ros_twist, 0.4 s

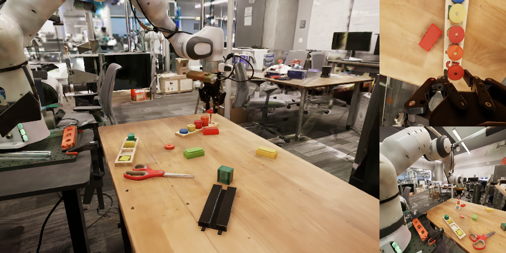R 704 103 75, 0 0 -100, -50 86 0, 36. Camera 329 -934 389, 24 91 -34, 97 -26 0

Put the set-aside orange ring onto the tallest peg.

twist: {linear: {x: -0.001, y: 0.001, z: -0.001}, angular: {x: 0.00, y: 0.00, z: 0.00}}
gripper: {position: 0.024}
